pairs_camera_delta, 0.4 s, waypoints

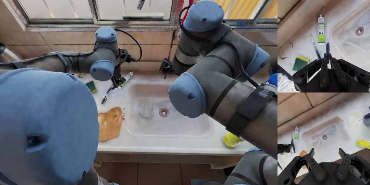R 151 -42 608, 3 40 92, 89 40 -20, 88. L -120 -42 805, 0 53 85, 79 51 -32, 13. Camera 846, 0 -53 -85

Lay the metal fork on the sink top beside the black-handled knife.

R: position x=-79 y=+32 z=+80 rotation rx=-6.8 ry=+3.4 rz=+9.8 | L: position x=-78 y=-29 z=+38 rotation rx=+0.0 ry=-8.5 rz=-13.6 grip=-13
